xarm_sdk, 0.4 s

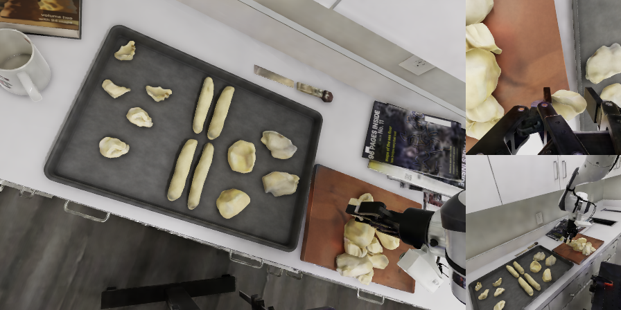R 426 -304 127, 23 28 -93, 48 80 36, 41. Camera 449 200 724, 19 -32 -93, -7 -95 32
arm.set_servo_cartesian([426.0, -304.0, 127.0, 159.1, 3.1, 148.0])
arm.set_gripper_position(394)

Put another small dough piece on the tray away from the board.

arm.set_servo_cartesian([460.5, -250.3, 123.3, 162.1, 7.9, 148.9])
arm.set_gripper_position(2)
